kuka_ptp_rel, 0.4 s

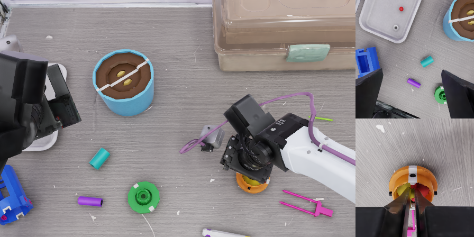R joints 37 98 61 -41 -6 -31, 249 -119 36, 10 22 -97, 93 -36 1, 8. L joints -17 70 79 -64 -27 -32, 281 284 257, 63 28 -73, 40 -92 -1, 90. Camera 0 8 856, 42 4 -90, 2 -100 -4

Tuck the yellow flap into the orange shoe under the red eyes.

R: PTP_REL {A1 -0.02, A2 -0.05, A3 -0.13, A4 0.15, A5 0.33, A6 0.21}
R: GRIP(23.1)
